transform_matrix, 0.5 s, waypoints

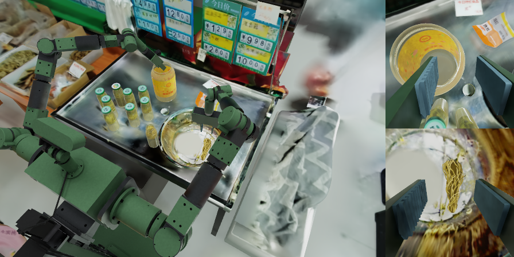R 548 -224 138, 5 3 -100, 23 -97 -1, 51. L 719 157 290, 46 -22 -86, -38 -92 3, 40. Camera -98 -491 1109, 52 28 -81, 48 -88 0
right matrix: 0.971 0.232 0.050 0.548 0.231 -0.973 0.026 -0.224 0.055 -0.013 -0.998 0.138; gripper: 0.051
left matrix: 0.803 -0.380 0.459 0.719 -0.312 -0.925 -0.219 0.157 0.508 0.033 -0.861 0.290; gripper: 0.040

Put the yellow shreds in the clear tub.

right matrix: 0.962 0.274 0.002 0.539 0.274 -0.962 0.001 -0.237 0.002 0.000 -1.000 0.073; gripper: 0.057
left matrix: 0.805 -0.378 0.456 0.716 -0.312 -0.925 -0.216 0.156 0.504 0.032 -0.863 0.284
